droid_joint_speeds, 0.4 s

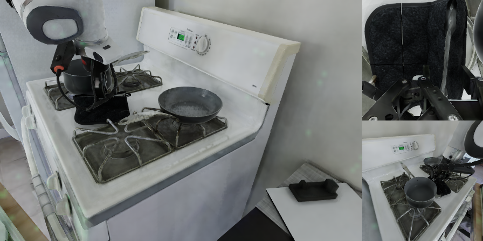R joints -41 -10 60 -151 39 155 26, 449 148 66, 17 19 -97, 63 73 26, 46. Camera 68 -461 420, 68 50 -55, 62 -78 6

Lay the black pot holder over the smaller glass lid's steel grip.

[-0.06, 0.14, 0.04, 0.00, -0.16, 0.10, 0.10, 0.59]
